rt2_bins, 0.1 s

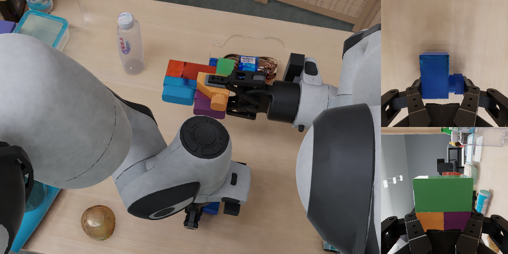R 481 -4 207, 1 100 -2, 0 -2 -100, 59. L 311 -3 31, -2 2 -100, -100 2 2, 55. Camera 76 -33 897, 42 7 -90, 17 -99 0

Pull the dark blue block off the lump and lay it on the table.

0 128 128 128 128 128 128 196 128 128 128 128 128 128 210
